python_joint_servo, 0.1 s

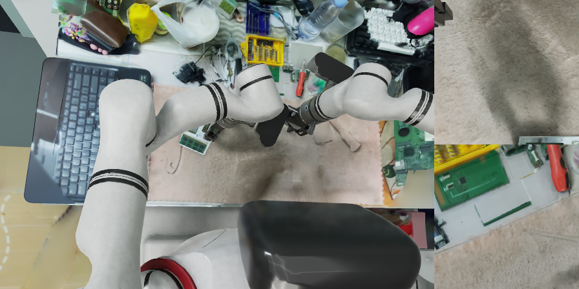R joints 63 79 -147 -88 -101 -73 266, 309 -170 64, 0 0 -100, -36 -93 0, 36. L joints -72 -115 129 63 120 86 -130, 295 12 33, -1 0 -100, -89 46 1, 37. Camera 133 201 858, 14 -24 -96, 2 -97 24
right.servo_j([1.100, 1.379, -2.560, -1.542, -1.758, -1.280, 4.637])
right.gripper.move(0.036)
left.servo_j([-1.257, -2.002, 2.250, 1.093, 2.103, 1.503, -2.275])
left.gripper.move(0.037)

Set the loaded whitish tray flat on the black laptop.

right.gripper.move(0.035)
left.servo_j([-1.271, -2.001, 2.283, 1.072, 2.083, 1.472, -2.281])
left.gripper.move(0.026)
